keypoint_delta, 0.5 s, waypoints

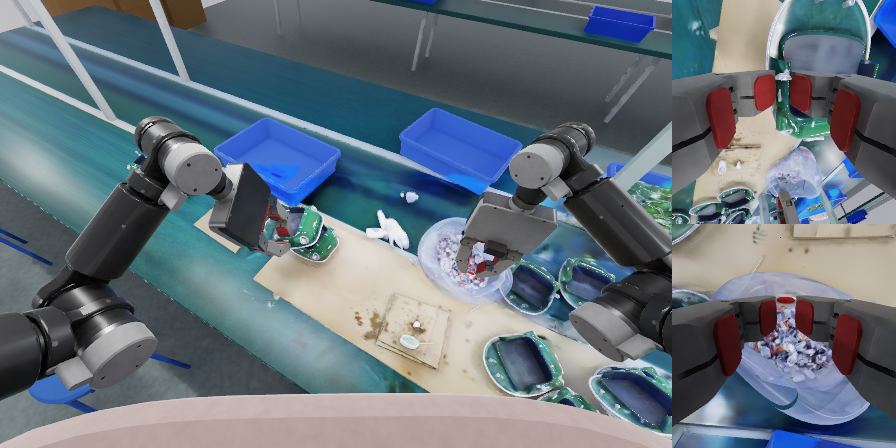R 375 692 383, 1 100 1, -92 0 40, 21. L -126 636 437, 28 93 22, 16 -28 95, 14. Base. Camera 809, 1 79 61, 100 -1 0

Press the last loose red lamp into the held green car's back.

R496478491496500501504501498 L500500500499501496501499505 B500500500
